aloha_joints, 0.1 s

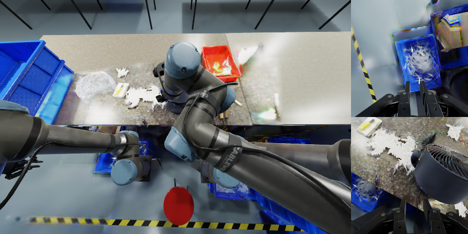R joints -29 -71 -114 -68 81 31, 360 38 315, 30 17 -94, 48 -88 -1, 35. L joints 11 -109 -101 -61 91 23, 17 838 106, 0 -1 -100, 98 -22 0, 22. Camera 77 -6 758, 37 2 -93, 2 -100 -1
[0.190, -1.903, -1.760, -1.071, 1.592, 0.409, 0.25, -0.503, -1.242, -1.989, -1.187, 1.413, 0.547, 0.40]

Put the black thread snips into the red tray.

[0.190, -1.903, -1.760, -1.071, 1.592, 0.409, 0.25, -0.435, -1.448, -1.999, -0.993, 1.421, 0.545, 0.41]
